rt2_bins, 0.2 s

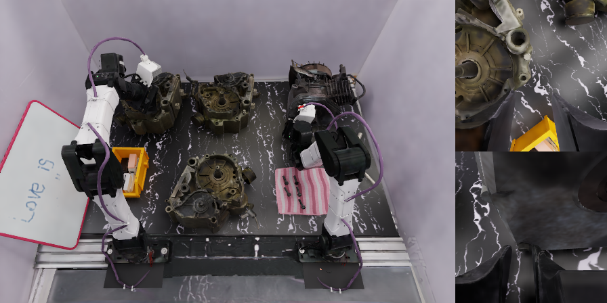R 493 -237 33, 97 -5 -25, -8 -99 -11, 24. L 453 288 200, 52 -42 -74, -63 -77 0, 40. Camera -183 18 949, 51 0 -86, 0 -100 0

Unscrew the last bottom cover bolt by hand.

0 128 128 127 129 129 128 255 128 128 128 128 128 128 134
